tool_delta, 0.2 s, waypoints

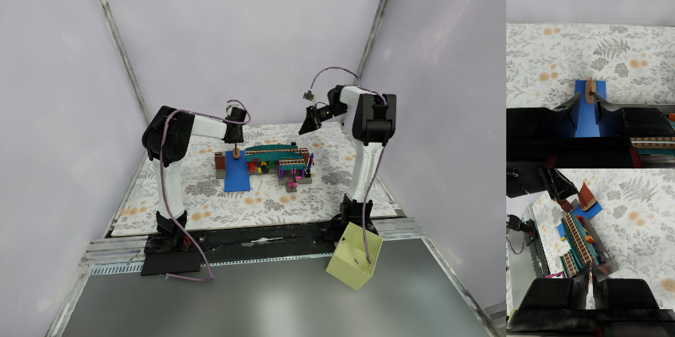R 211 525 799, -86 49 13, 36 40 84, 4. L -90 580 824, -9 50 86, 99 0 10, 29. Camera 707, 0 69 73, 100 0 0

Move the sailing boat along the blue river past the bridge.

R500500500500500500499 L502505499497500501501
